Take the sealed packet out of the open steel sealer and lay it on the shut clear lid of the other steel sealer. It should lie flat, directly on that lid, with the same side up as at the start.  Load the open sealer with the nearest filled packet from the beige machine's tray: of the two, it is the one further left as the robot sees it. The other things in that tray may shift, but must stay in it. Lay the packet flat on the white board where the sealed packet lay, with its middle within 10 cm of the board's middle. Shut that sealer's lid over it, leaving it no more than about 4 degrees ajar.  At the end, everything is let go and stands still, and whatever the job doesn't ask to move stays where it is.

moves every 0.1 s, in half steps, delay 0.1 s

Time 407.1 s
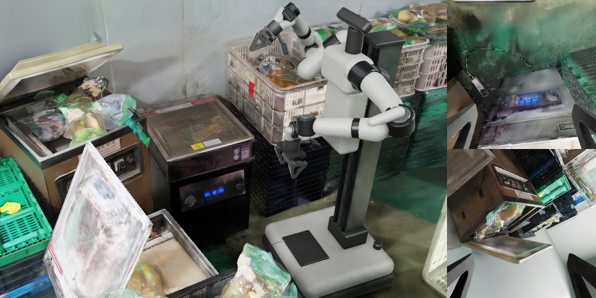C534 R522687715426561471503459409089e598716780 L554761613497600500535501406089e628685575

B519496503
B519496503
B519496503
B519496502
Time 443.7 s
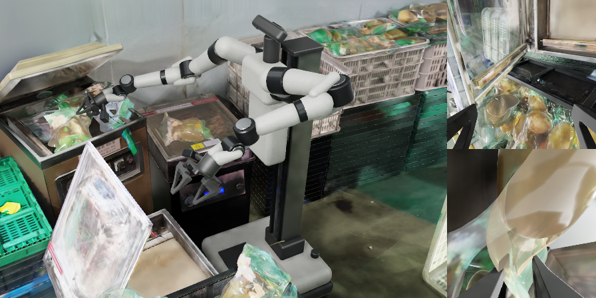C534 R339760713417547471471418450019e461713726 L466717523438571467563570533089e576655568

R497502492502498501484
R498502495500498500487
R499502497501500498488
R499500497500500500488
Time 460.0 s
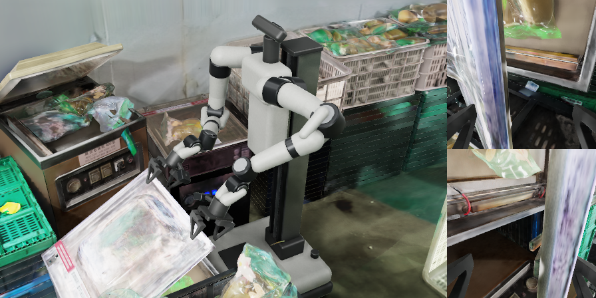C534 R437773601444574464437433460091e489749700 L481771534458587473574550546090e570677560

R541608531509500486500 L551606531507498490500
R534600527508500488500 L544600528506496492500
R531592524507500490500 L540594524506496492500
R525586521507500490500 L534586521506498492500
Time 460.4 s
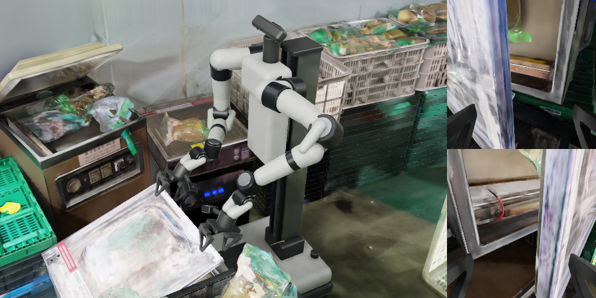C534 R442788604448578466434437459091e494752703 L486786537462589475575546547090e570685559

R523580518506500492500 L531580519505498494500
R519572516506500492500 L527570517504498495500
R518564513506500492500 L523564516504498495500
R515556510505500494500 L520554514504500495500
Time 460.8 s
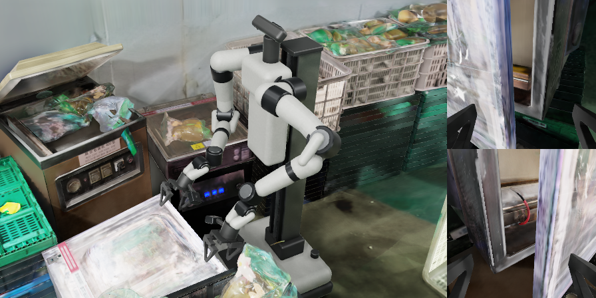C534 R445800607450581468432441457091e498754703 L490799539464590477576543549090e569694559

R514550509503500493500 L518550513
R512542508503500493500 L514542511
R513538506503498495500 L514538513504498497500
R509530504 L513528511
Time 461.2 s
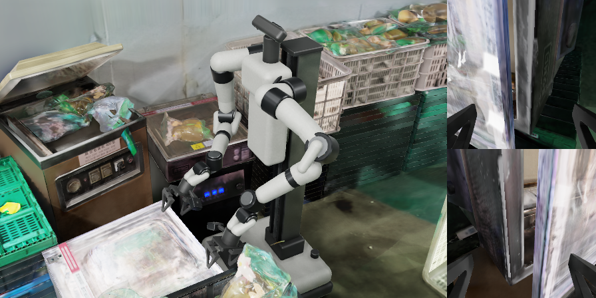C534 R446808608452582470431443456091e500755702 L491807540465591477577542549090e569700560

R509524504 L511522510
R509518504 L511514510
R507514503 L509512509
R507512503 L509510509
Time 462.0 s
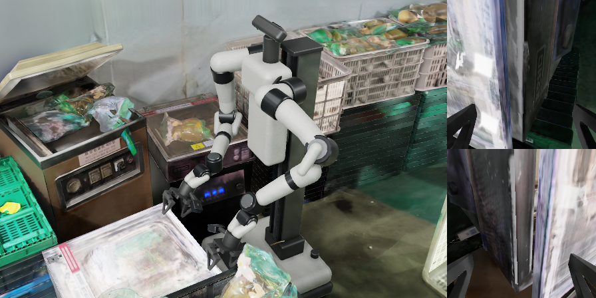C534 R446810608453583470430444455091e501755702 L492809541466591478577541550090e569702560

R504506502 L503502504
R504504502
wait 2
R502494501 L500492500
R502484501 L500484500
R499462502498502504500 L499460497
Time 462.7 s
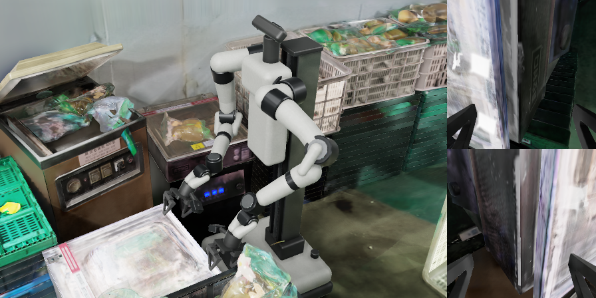C534 R447811608454583470430445455091e501755702 L493809541466592479577540550090e569701560

R495440497495502511500 L497440496
R486412493492502516500 L493414488
R484396492490502517500 L494402488
R482400491490502515500 L497410488
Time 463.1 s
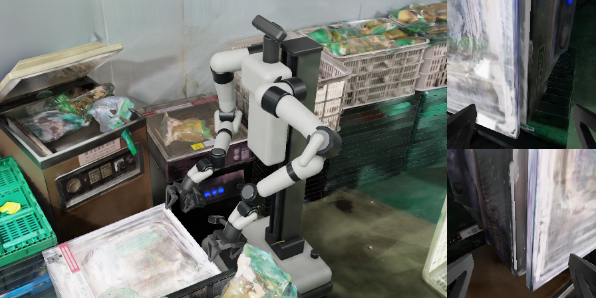C534 R449800608451581468432441456091e500754705 L492796542466592479577540550090e570691559

R482414496493502514500 L497424488
R484436497494502513500 L502450492
R485450495493500510500 L500466496
R487468496497500507500 L501482498
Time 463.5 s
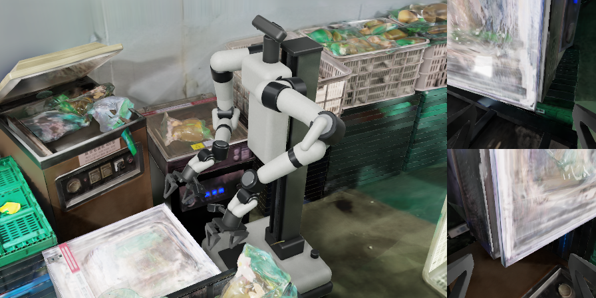C534 R448790608447578466434437458091e498753706 L492785541466591478577541549090e571681560

R488474497497502505500 L500490500
R489476495497502505500 L501494498
R489478495495502506500 L501494498
R488478497497500507500 L501494498
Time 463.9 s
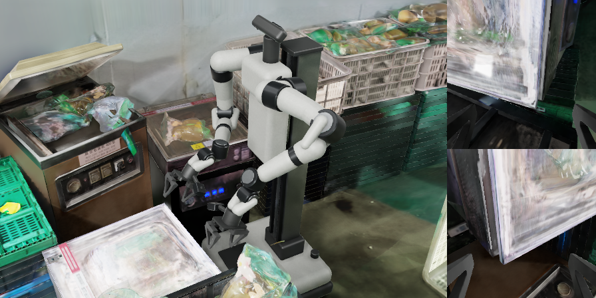C534 R448790608447578467434438458091e498753707 L492785541466591478577541549090e571680560

R488478497497500505500 L501496498
R491480496
R493488497
R498496499
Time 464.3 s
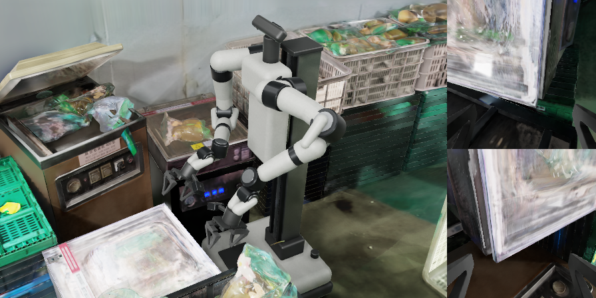C534 R447788608445576466436436459091e497753707 L492784541466591478577540549090e571680560

hold
hold
hold
hold
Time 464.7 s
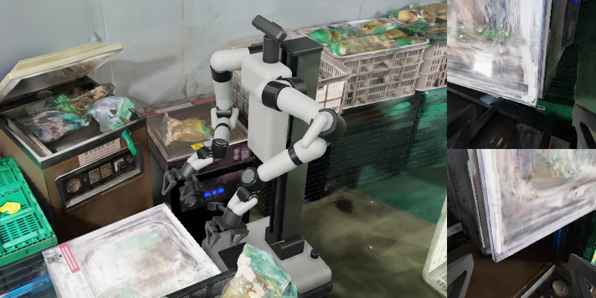C534 R447787608445576466436435459091e497753707 L492784541466591478577540550090e571679560

hold
hold
hold
hold
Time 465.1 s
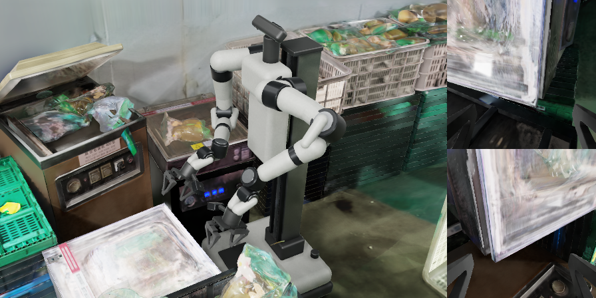C534 R447787608445576466436435459091e497752707 L492784541466591478577540550090e571679560

hold
hold
hold
hold
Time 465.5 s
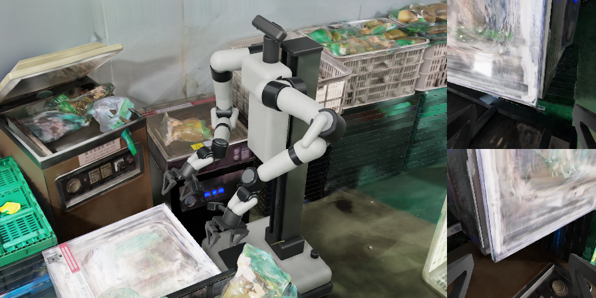C534 R447787608445576466436435459091e497752707 L492784541466591478577540550090e571679560

done
